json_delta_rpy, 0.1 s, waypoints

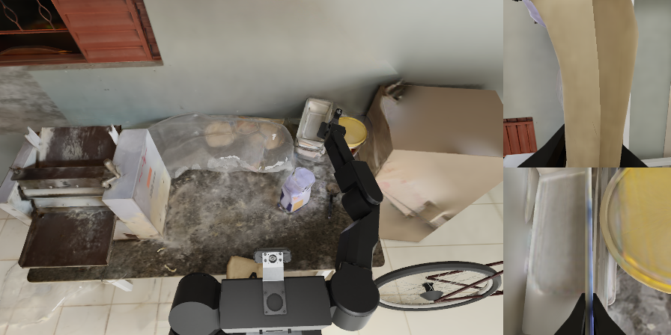R 735 -314 197, 60 -4 -80, -33 -92 -20, 5. L 158 46 15, 97 -24 -8, -8 3 -100, 27. Camera -123 49 1227, 55 -1 -83, -4 -100 -1

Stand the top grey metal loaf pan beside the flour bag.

{"right": {"position": {"x": 4.0, "y": -0.4, "z": 14.8}, "rotation": {"roll": -1.1, "pitch": -1.4, "yaw": 0.3}, "grip": 0.00}, "left": {"position": {"x": 0.2, "y": -0.1, "z": -0.1}, "rotation": {"roll": 0.0, "pitch": 0.0, "yaw": -0.1}, "grip": 0.25}}
